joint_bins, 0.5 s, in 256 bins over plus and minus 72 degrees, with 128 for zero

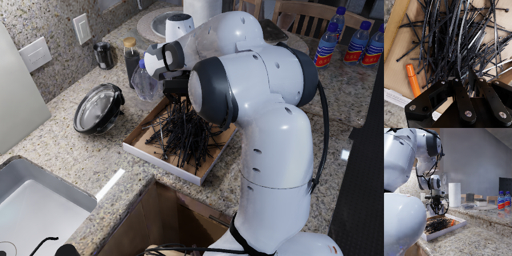R joints 21 25 11 -101 -6 125 19, 561 333 117, 0 0 -100, -29 96 0, 20. Camera -244 78 871, 68 19 -71, 26 -96 0

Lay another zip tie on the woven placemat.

128 133 128 123 126 139 130 56
